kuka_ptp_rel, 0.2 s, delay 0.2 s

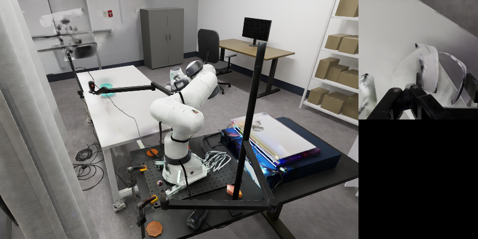R joints -147 72 54 -78 -74 129 -116, 729 -265 21, 20 -14 -97, -75 -66 -6, 60. Camera -766 255 836, 81 -28 -51, -33 -94 0

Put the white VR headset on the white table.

PTP_REL {A1 0.30, A2 0.31, A3 -0.42, A4 0.35, A5 0.04, A6 0.35, A7 -0.04}
GRIP(20.8)
